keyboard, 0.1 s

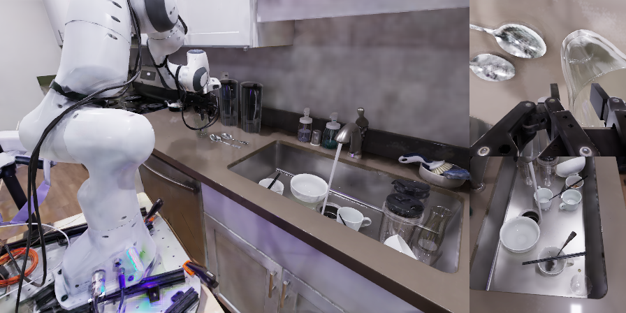R -154 361 1131, 1 94 34, -93 -13 36, 38. Camera 467, -1 46 89, 100 2 0

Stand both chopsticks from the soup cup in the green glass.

> r3
